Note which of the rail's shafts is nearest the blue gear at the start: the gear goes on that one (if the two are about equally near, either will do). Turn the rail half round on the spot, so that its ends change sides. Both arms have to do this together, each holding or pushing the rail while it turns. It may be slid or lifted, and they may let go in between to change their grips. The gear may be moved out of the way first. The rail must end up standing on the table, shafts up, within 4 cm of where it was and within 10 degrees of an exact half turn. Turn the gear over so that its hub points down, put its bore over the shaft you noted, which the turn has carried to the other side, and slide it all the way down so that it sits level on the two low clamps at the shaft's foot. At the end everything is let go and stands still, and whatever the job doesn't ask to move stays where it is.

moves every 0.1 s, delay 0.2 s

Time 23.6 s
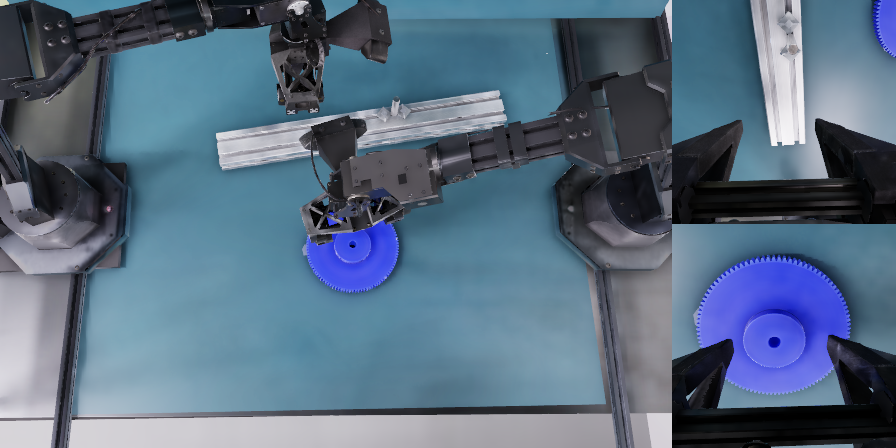C574 R509721316501600502595499530072 L489693360498600499511499401054

R502506485497499499500 L504498502
R502507485497499498500 L504499502
R502506485497499498500 L503499501
R502506488
R501503490
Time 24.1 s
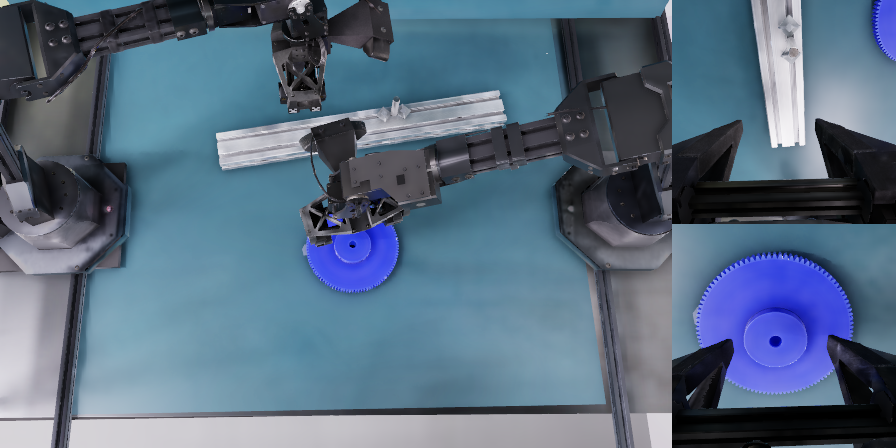C574 R509723315501600500595499530072 L490692360499600499511499401054

R501501493
R501501496
hold
hold
hold
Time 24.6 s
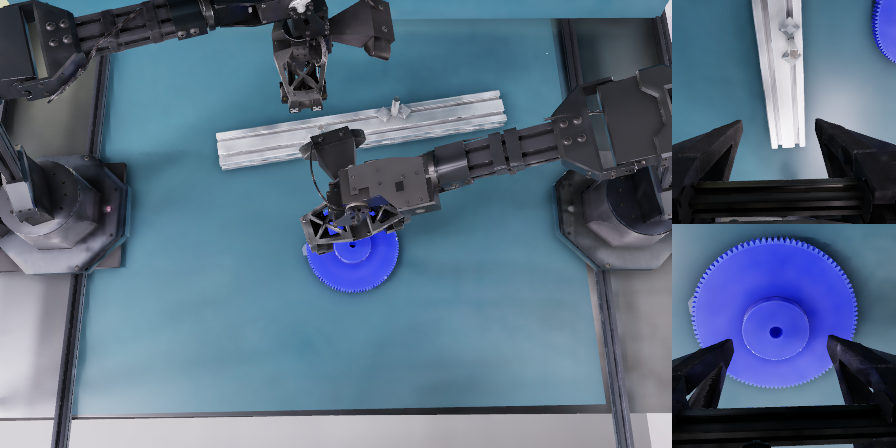C574 R509723313502600499595498531072 L490692360500600499511499401054

R499506497
R498510494
R499510493
R500510495
R501510498
R501511499
R501511500
